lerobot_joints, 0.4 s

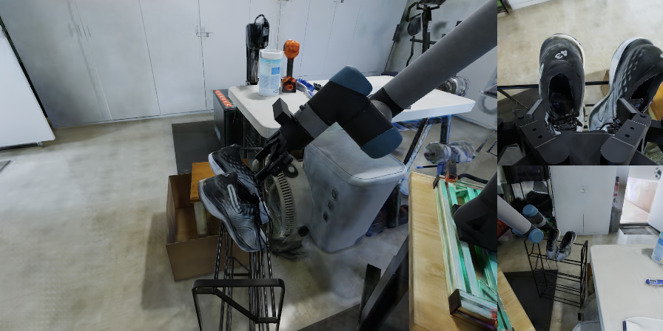R joints -179 -74 129 -182 -73 -21, 561 216 43, 57 30 -77, 46 -89 0, 85. Camera 343 667 382, 40 -73 -56, -87 -50 2
{"j1.pos": -178.8, "j2.pos": -73.9, "j3.pos": 128.6, "j4.pos": -181.7, "j5.pos": -73.4, "j6.pos": -20.8, "grip.pos": 100}

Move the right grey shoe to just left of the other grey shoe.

{"j1.pos": -179.1, "j2.pos": -75.1, "j3.pos": 129.2, "j4.pos": -180.8, "j5.pos": -73.1, "j6.pos": -20.9, "grip.pos": 100}
